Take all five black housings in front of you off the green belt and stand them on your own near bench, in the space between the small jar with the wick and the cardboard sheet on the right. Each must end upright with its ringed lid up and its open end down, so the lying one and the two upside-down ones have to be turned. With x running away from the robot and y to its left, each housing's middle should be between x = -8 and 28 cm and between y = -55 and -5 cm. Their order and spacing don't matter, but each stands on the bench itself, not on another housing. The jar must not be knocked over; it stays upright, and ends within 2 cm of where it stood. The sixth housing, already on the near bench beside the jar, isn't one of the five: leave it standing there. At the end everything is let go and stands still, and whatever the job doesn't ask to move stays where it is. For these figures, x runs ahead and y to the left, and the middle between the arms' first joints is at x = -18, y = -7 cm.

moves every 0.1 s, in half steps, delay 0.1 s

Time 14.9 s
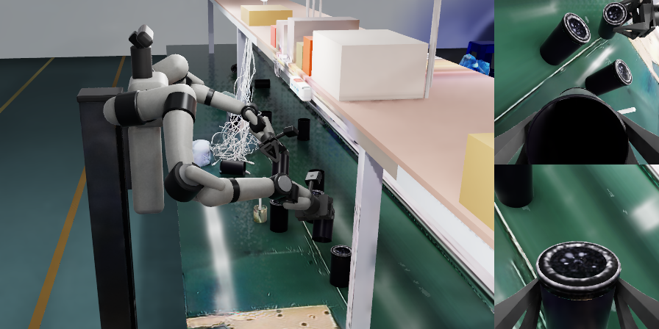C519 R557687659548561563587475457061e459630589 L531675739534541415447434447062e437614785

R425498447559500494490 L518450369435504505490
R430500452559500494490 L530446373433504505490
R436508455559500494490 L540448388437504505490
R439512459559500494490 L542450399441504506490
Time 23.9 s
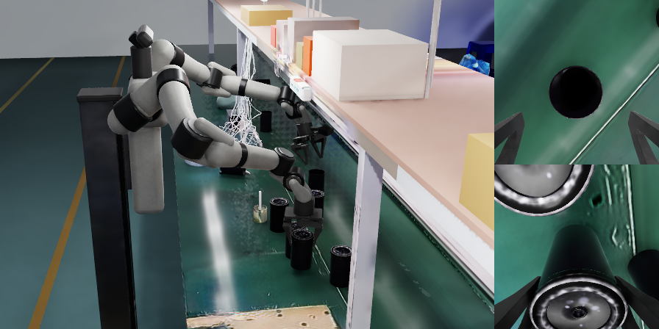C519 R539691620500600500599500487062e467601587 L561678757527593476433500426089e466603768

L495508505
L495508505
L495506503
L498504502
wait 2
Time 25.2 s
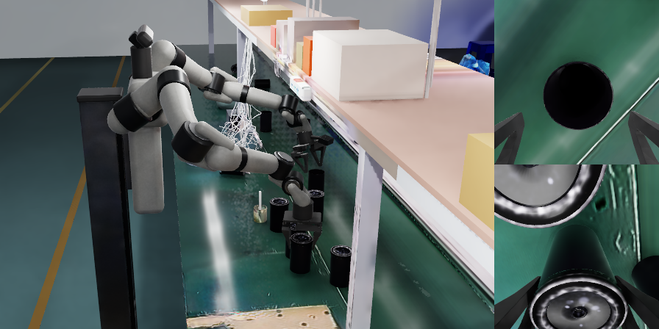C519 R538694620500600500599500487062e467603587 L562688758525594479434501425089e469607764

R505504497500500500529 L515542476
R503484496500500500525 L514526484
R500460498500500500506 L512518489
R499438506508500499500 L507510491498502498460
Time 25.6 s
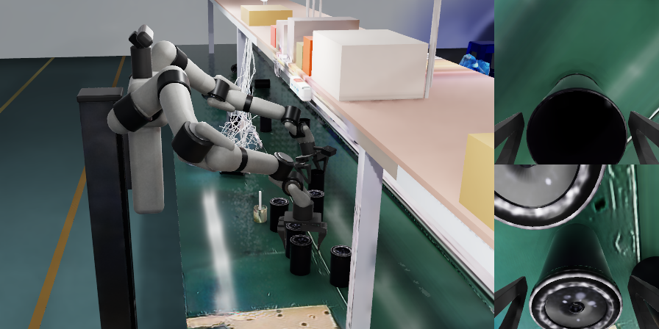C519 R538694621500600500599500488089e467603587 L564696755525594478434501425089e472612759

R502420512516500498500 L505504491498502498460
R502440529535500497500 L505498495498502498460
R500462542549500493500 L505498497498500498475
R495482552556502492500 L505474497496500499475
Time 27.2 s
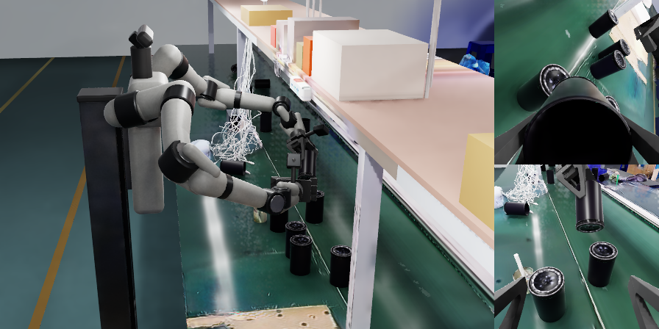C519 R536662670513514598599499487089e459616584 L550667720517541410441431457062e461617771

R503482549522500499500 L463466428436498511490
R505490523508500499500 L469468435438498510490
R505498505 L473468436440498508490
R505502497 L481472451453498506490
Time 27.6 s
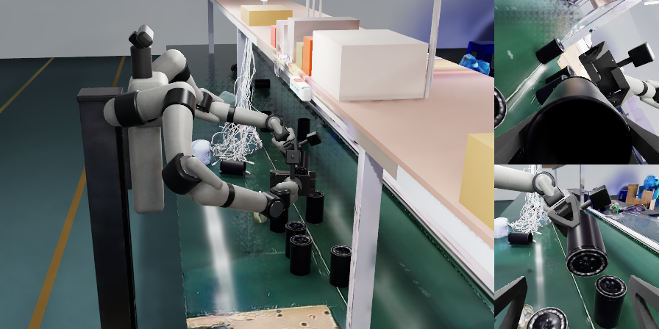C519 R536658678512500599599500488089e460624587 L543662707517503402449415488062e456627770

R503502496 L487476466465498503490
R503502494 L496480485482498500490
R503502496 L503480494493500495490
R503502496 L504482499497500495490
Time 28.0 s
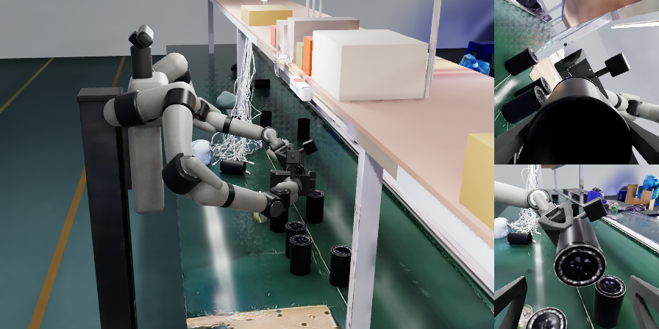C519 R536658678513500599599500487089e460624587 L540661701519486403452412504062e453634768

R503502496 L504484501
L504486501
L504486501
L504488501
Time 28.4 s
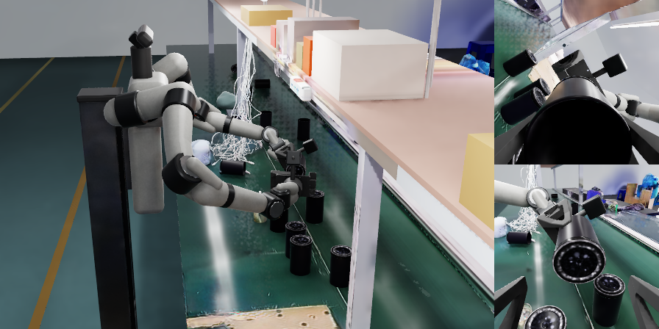C519 R537659678513500599599500487089e460624587 L540660701518485403452413504062e453634768

L502490500
L502492498
L502496500
hold
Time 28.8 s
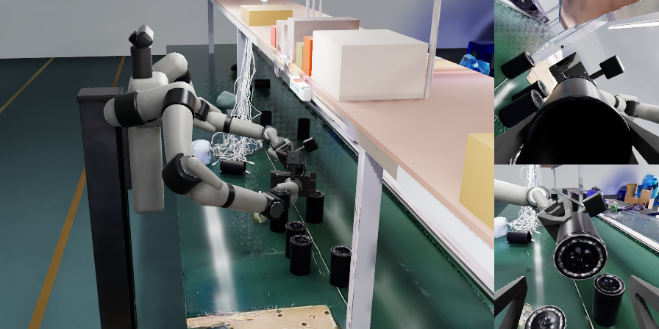C519 R537659678513500599599500487089e461624587 L541659701518484403451413505062e453633768

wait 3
R505500519
R511500538
R511500564
R511494578
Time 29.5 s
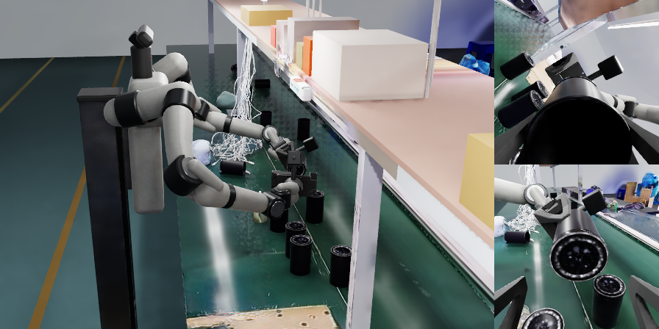C519 R538660681514501599599500486089e462626589 L541659701518484403451413505062e454633768

R507496570
R505498555
R505500539
R502500531
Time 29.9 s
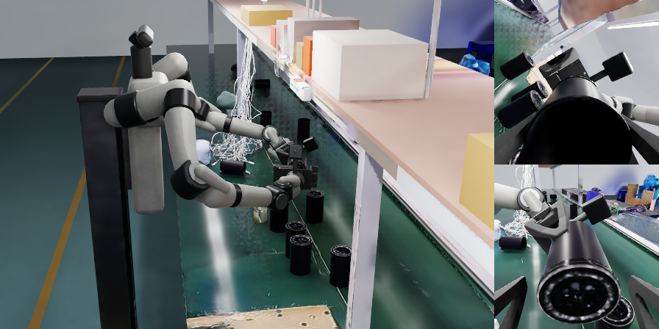C519 R540659693514500599599500486089e465631594 L541659701518484403451413505062e454633768

R499500520502498500460
R498500512500498500460
R499500508500500500460
R497498506500500500474
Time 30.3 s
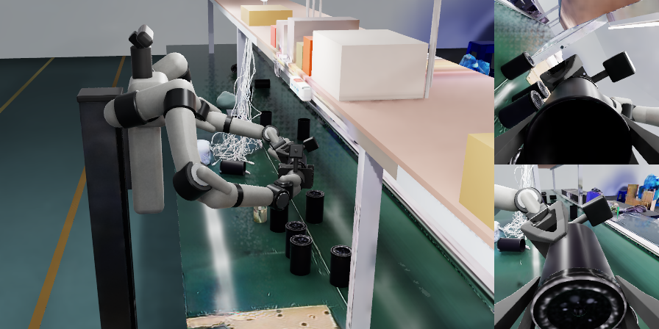C519 R540659695514500599599500486063e466632596 L541659701518484403450413505062e454633768

R497498506500500500474 L498500500500500500529
R497500506500500500474 L498500502500500500529
R496500485 L494506527500500500524
R491498462 L489510549500500500505
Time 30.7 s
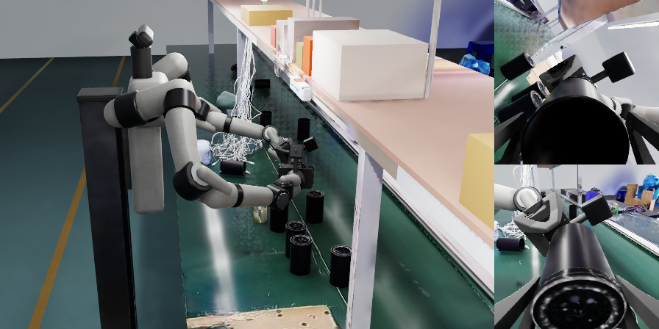C519 R540660695514500599599500486063e465631595 L541658701518483403450414506086e454633768

R471504429487502506490 L496522560511502495500
R456508411472506510490 L500530557521504493500
R445520404457512518490 L515522524539508481500
R442526407449514521490 L526518500552514473500
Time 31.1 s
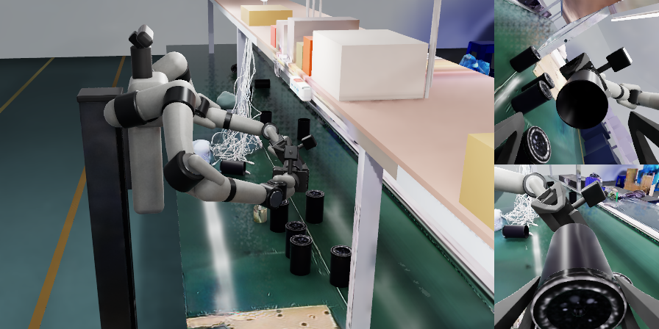C519 R534661682516513598598504483063e461619586 L540662711515491402446416500088e454630770

R444518409445514521490 L532516484557516469500
R448516406443516520490 L534518476557518469500
R449520400445516521490 L529524478557518469500
R449522398445516521490 L533522482557516469500
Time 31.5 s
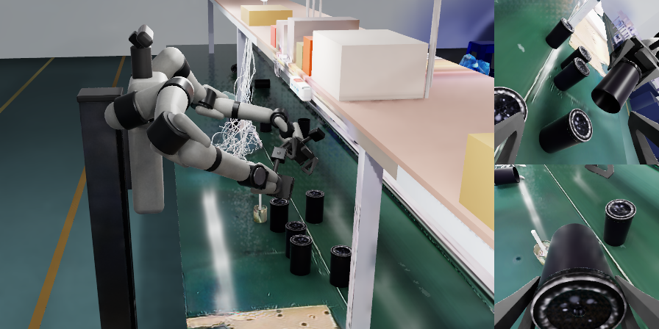C519 R522667664520551583595511471063e453593579 L546665709505527404429433477088e461622769

R458524395445516521490 L529522492557516469500
R461524400447514519490 L527522494557518469500
R471526401447514519490 L522524499557518467500
R473532403447514521490 L520524503557518467500
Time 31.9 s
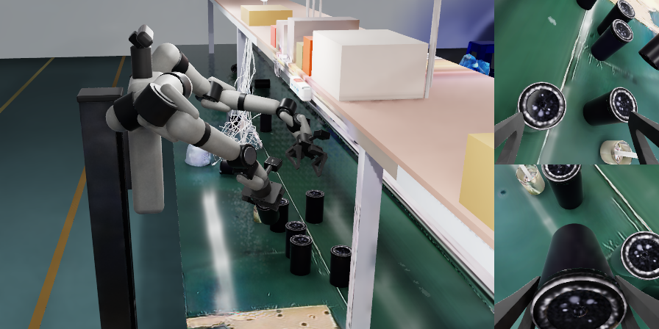C519 R513673643517582555589511456063e448579579 L552671708504562422415462465088e466615766

R484532413447514521490 L515528508555516469500
R493532422449514519490 L513530512555516469500
R503540436453512516490 L507534505539512477500
R507550434455512516490 L506536499526508485500
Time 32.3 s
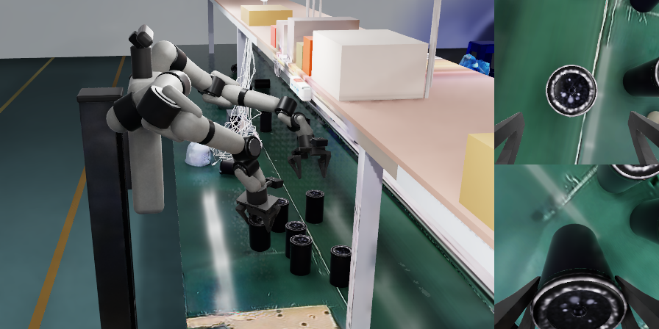C519 R509681624506598518582505444063e450582580 L555676710512585448406494467088e468610764

R509552461472506510490e539550511 L504526501513502494500
R504552486489502507490e529536512 L500514500
R506524501 L501506504
R520496503 L499506506
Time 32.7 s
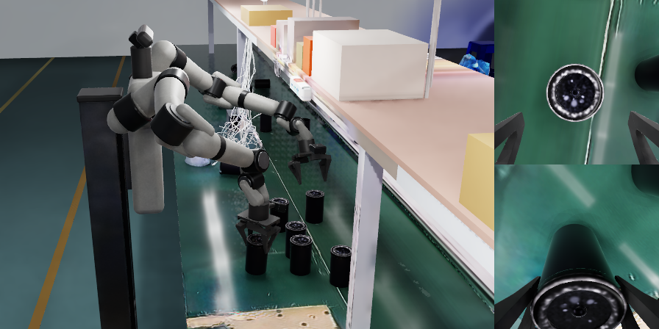C519 R508692616498600500580502439063e456591581 L555680709514588454405500470088e469610763

R504498499 L499506506
R502498498 L499504504
L499504504
R504498499 L500504502
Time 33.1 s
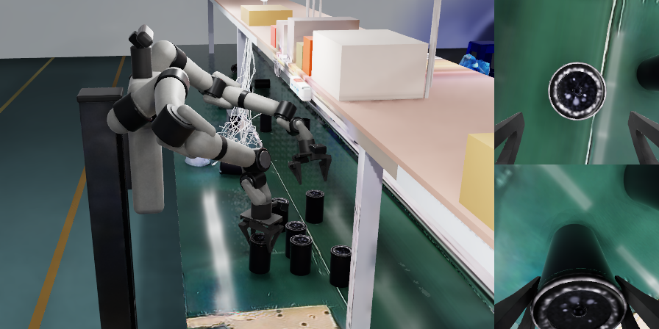C519 R509692617499600500580501440063e457592581 L555680709515588455405501469088e469610762

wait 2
R502510498 L499518494
R502520500 L500536486
R500520502 L500556472
R497516506 L501566462
R497510504502500500528 L503554460
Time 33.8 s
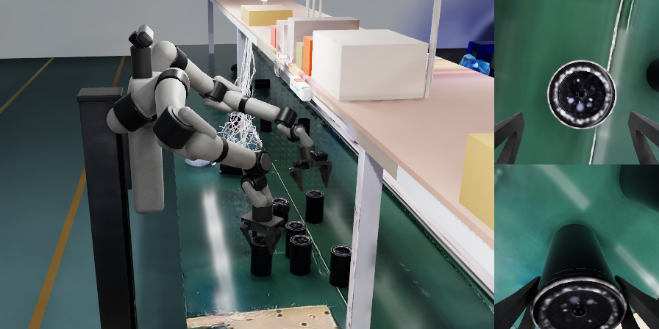C519 R510693616500600499580500440063e457593581 L556687708516589457405501467088e470613760

R498508502502500500528 L503540464
R498486502500500500524 L506524475
R496466501500500500506 L505518480
R513434508504500499500 L502510486498502500460
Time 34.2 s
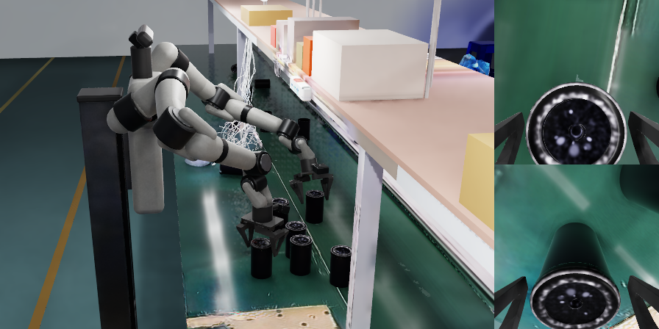C519 R510693616500600499580500440088e457592581 L557695703515589456405500468088e472618755

R533410511509498495500 L501504490498502500460
R575422510518496488500 L501500492498502500461
R602446508525494483500 L501500492498502500475
R616474490525494483500 L501478492498502500475
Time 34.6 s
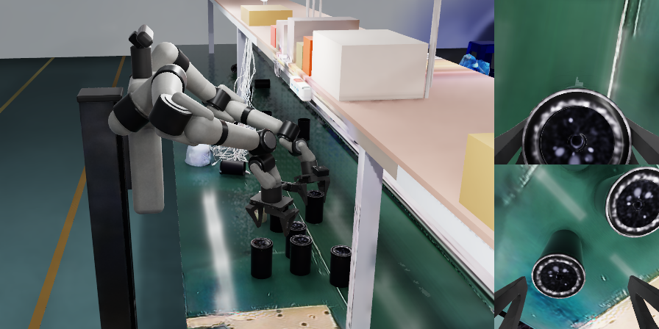C519 R521678617506600508581500441089e456585581 L557696703515589456405500468061e473619754

R612488481524494487500 L501458492498502498475
R612498465526494485500 L502444454
R603510456526494487500 L505444420
R585530443526496489500 L484468381
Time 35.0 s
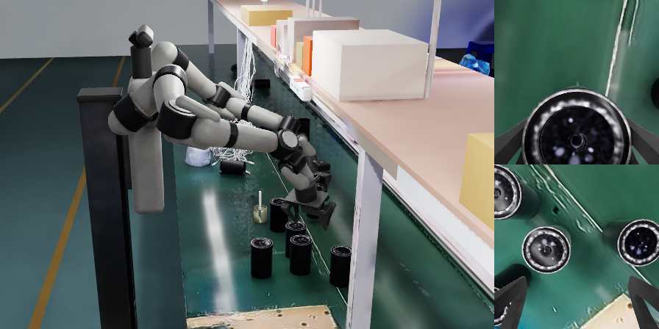C519 R546672611519595524583497444089e460589582 L558690700516589457405501467061e473617754

R576536444526494489500 L465482358494504499490
R547546464519494495500 L441490369496504501490
R526552487512496498500 L425494385
R506536513508496501500 L408498405
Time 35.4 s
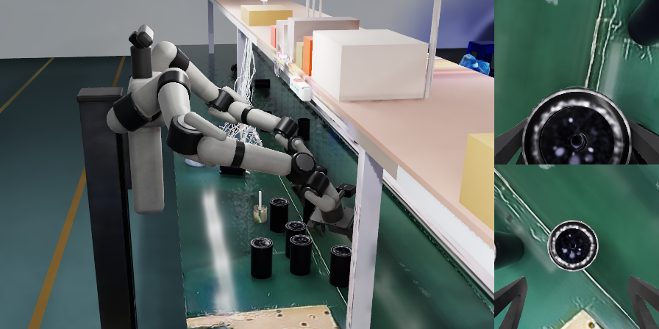C519 R561676599527589536584497445089e464598584 L551687677516589457405502468061e476620747

R498520514506498503500 L398502419
R495508507 L422522453
R495506503 L454540480
R496504501 L484530500
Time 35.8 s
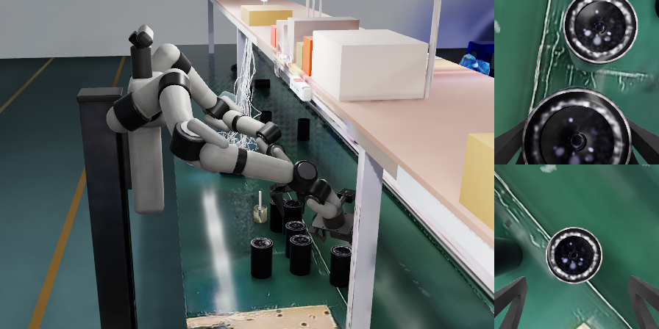C519 R562680600526588539584499446089e466602585 L534689663515588456405501470061e473626745

R495504503 L496510499
R496504501 L503498496
R498504502 L503496496
R498504502 L503496496
L503496494
L503498496
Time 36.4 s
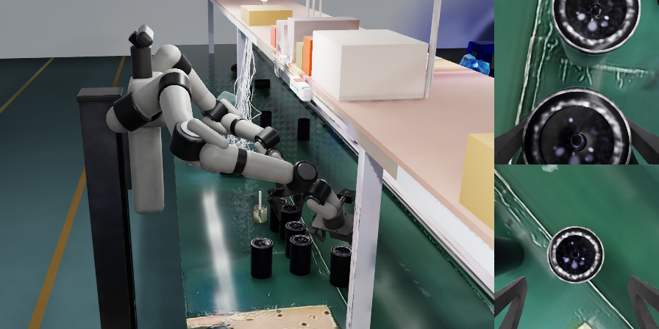C519 R562680600526588540584500446089e466602585 L533692663514589456405500469061e472628745

hold
hold
hold
R503516508 L500516500
R506532515 L500532500
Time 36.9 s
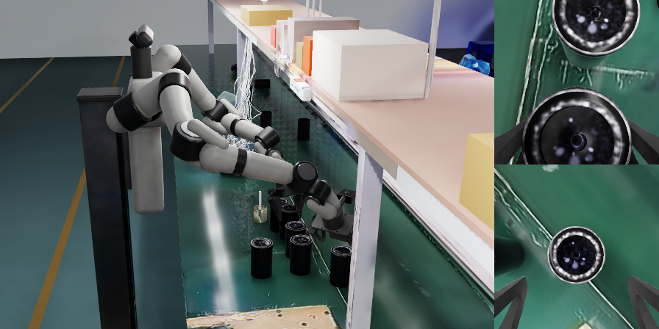C519 R562680601526588540584500446089e466603585 L533692663515588456405500469061e472628745

R511552524 L498530500
R517562527 L493520495
R517552525 L497506492498500500529
R513540522 L495506493498500500529
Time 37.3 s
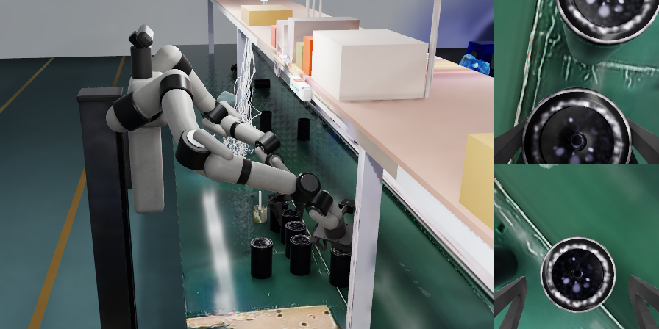C519 R563690605524588540585501447089e469609588 L534696664515589456405501469063e472630745

R512524514 L493486505500500500525
R511516508 L492464517500500500506
R508510503498500498460 L487428535
R506506501498500498460 L486406546
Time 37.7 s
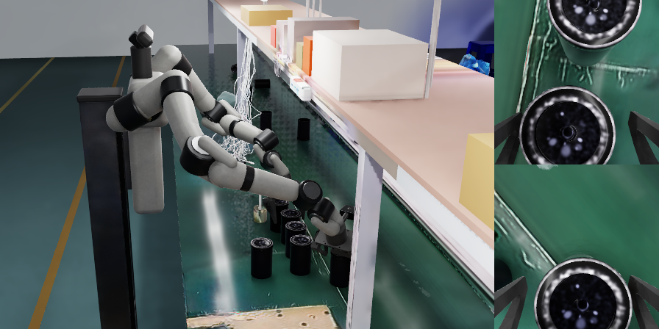C519 R565695608524588541585501447082e471613590 L532692664515588455405501470089e471628747

R504502499498502498461 L495412540
R502500498498502500476 L496434526
R501478496498502498476 L492470511
R500458498498500498476 L493492505
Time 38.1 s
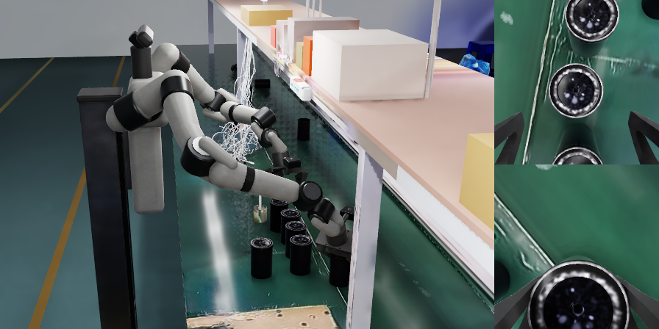C519 R565695608525588541585501447062e471613590 L531677670517588455405502469089e471622754

R466466483 L495500503
R435482471 L494500501
R405486455 L494500503
R384494446495502503490 L494500501
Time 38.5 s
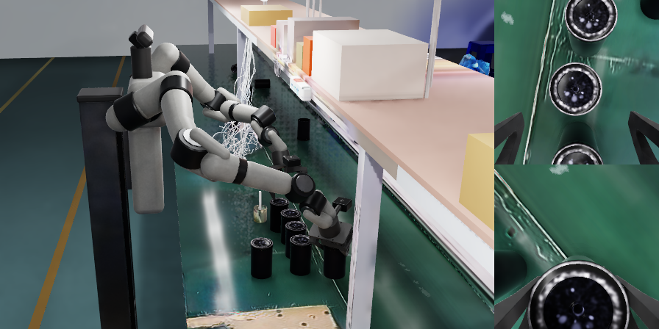C519 R558689606526587541585499447062e465606585 L531676670516588455405502469089e471621754

R415500458
R456508468
R485508492
R489506505
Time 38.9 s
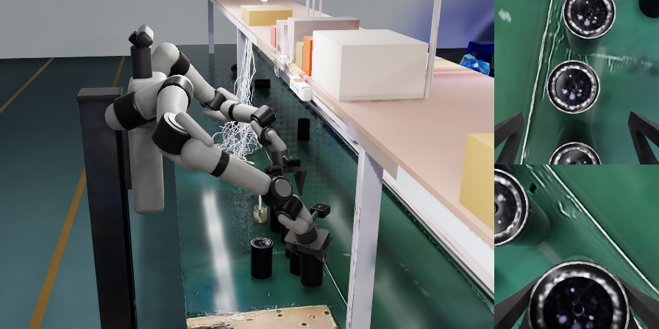C519 R544690599526588539585499447062e457596580 L531676671516588456405501469089e471621754

R495502503
hold
hold
hold
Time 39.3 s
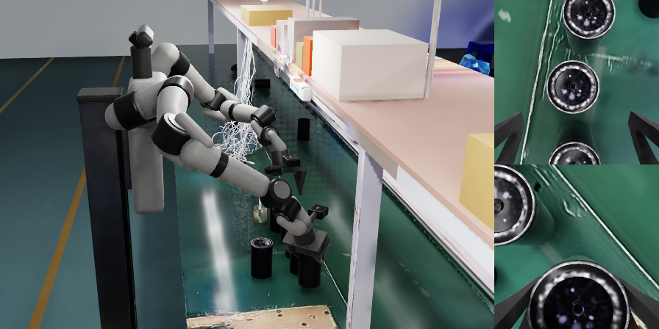C519 R543691599525588540585500447062e457596580 L531676671515588456405501469089e471621754

hold
hold
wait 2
R500514500
R500528500
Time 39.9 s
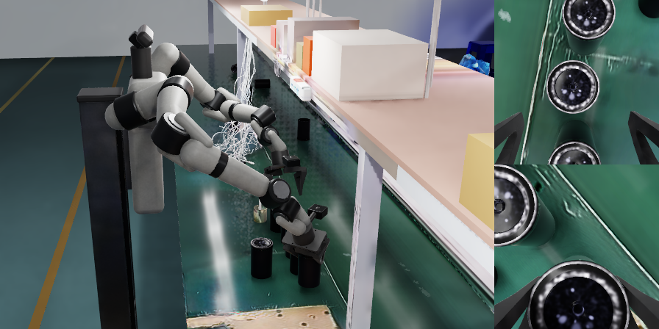C519 R543691599525588540585500447062e457596579 L530676671515588456405501469089e471621754

R500526500
R498522498
R505508497498502500530
R505504495498502500530
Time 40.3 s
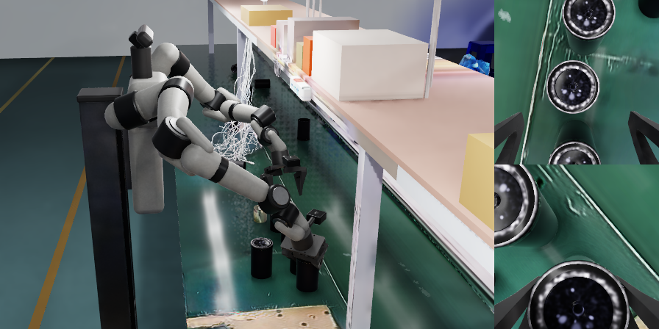C519 R542695600525588540585500447063e457598580 L530676671515588456405501469089e471621754

R500482486500500500525
R493464477500500500506
R483428463
R479398461
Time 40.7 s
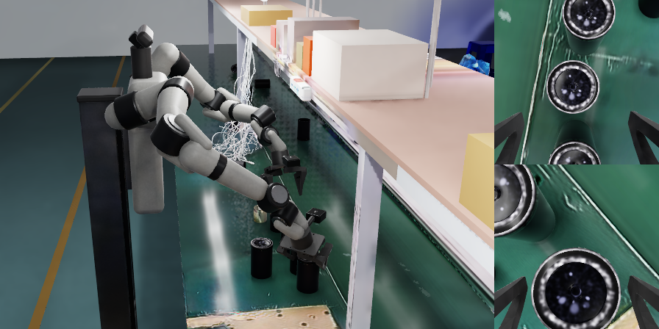C519 R541691598525588540584500446089e456595579 L530676671515588456405501469089e471621754

R487404466
R493424475
R493466495
R494492503
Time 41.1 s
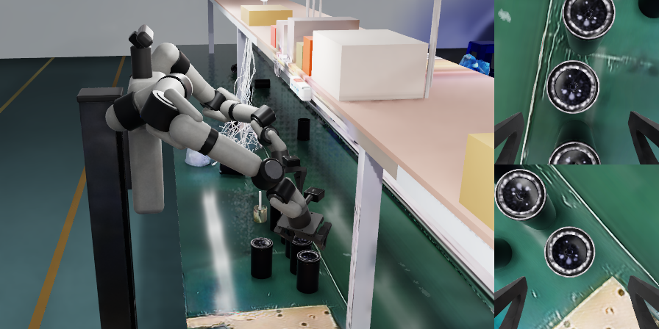C519 R539675592526588539584499446089e451582579 L530676671515588456405501469089e471621754

R496504501
R498502502
hold
hold
hold
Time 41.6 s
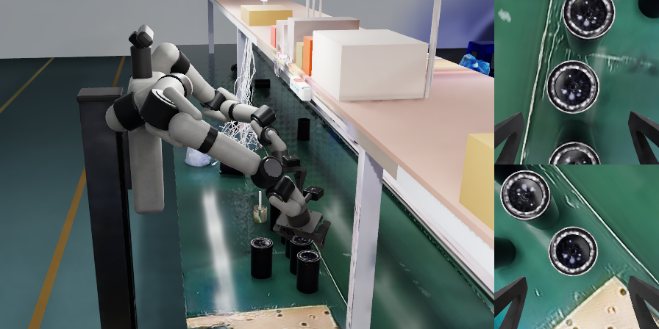C519 R538674592526588539585499447089e451582579 L530676671515588456405501469089e471621754

hold
hold
hold
hold
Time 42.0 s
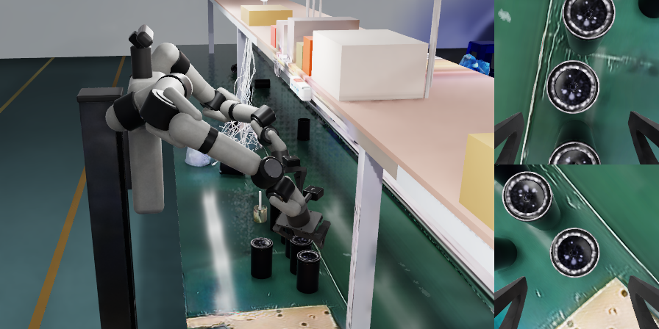C519 R538674593525588540585500447089e451582579 L530676671515588456405501469089e471621754

hold
hold
hold
hold
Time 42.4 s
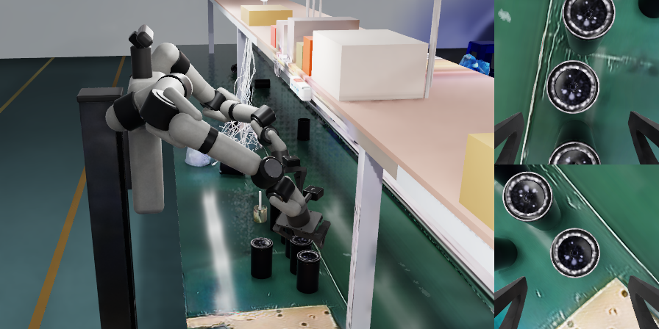C519 R538675593525588540585500447089e451582579 L530676671515588456405501469089e471621754

hold
hold
hold
hold
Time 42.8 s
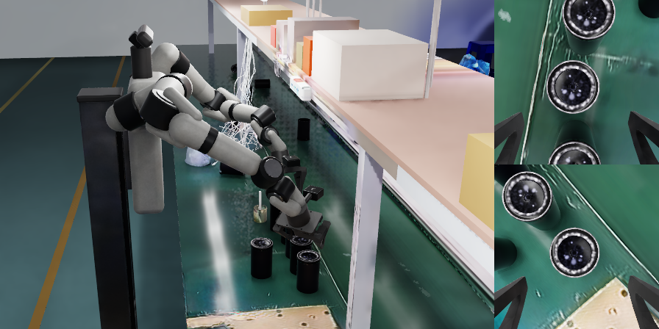C519 R538674593525588540585500447089e451582579 L530676671515588456405501469089e471621754

hold
hold
hold
hold
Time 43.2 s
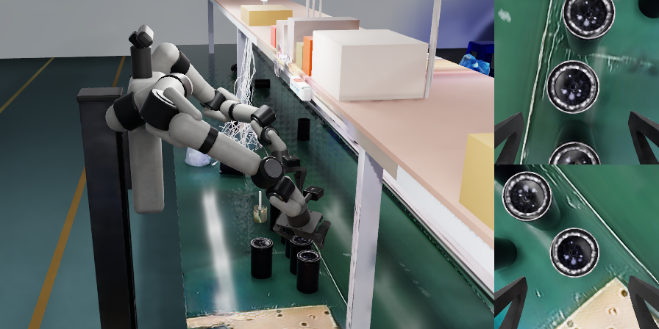C519 R538674593525588540585500447089e451582579 L530676671515588456405501469089e471621754

done
